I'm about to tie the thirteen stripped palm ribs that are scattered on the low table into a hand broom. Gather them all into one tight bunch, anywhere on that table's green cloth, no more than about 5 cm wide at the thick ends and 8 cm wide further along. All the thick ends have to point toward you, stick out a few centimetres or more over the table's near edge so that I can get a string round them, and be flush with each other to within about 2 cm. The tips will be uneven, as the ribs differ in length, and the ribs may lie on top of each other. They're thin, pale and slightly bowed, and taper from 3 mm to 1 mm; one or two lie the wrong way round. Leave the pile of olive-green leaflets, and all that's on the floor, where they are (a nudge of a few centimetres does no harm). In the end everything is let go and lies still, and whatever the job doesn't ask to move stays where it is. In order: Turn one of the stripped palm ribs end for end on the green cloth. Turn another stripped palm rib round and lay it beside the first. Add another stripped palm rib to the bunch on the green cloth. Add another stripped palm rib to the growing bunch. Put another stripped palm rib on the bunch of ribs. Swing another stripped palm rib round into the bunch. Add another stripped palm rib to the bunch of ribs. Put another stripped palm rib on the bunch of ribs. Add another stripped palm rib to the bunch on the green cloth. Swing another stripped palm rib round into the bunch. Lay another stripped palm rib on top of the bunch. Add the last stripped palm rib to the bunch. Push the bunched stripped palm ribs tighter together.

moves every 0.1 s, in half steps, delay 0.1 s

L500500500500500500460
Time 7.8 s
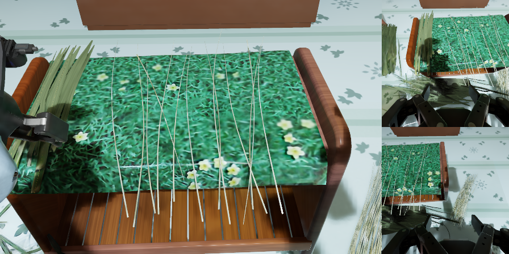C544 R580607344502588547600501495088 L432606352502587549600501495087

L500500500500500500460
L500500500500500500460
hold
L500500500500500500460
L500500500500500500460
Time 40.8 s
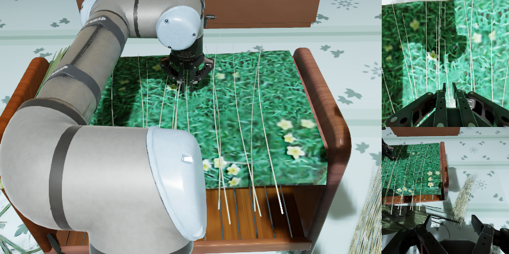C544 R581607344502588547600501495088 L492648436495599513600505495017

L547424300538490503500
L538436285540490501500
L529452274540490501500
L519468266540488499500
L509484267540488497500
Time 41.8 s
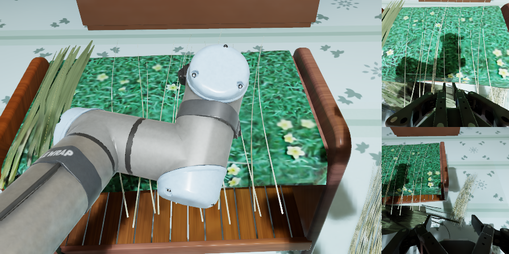C544 R581607344502588547600501495088 L497638372493587549600504509018

L482534381522494495500
L486526415516496495500
L490518447510498497500
L496510470
L497506486
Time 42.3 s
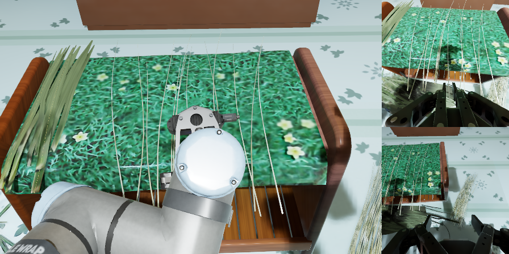C544 R581607344502588547600501495088 L495642357494582557599500511018

L500502494
hold
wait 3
L501512518
L502544558
L501586606
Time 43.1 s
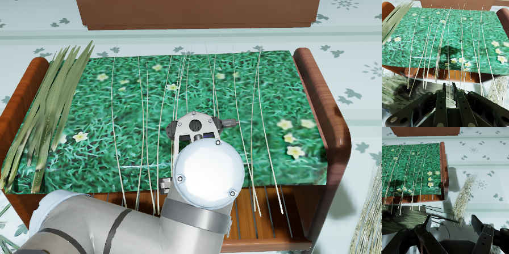C544 R581607344502588547600501495088 L495643358494582557599500511018

L496626645
L490648655
L485638635
L486602595
L490566557
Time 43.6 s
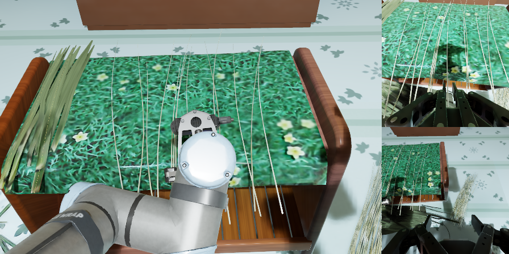C544 R581607344502588547600501495088 L495661378494582557599500511018

L494536530
L497520514
L498510506
L498504502
hold
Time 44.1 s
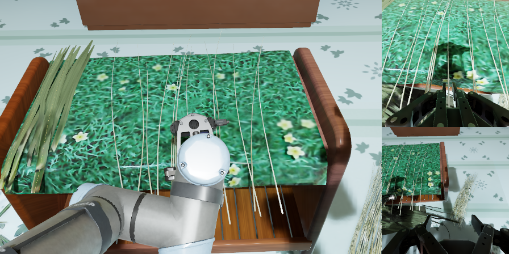C544 R581607344502588547600501495088 L494666382494582557599500511018

hold
hold
hold
hold
hold
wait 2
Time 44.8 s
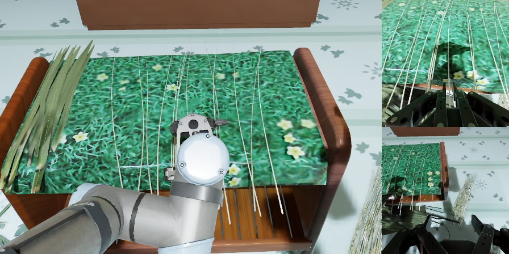C544 R581607344502588547600501495088 L494665381494582557599500511018

hold
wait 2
L500502502500498500482
L500502502500498500482
L500492502500498500482
L500480502
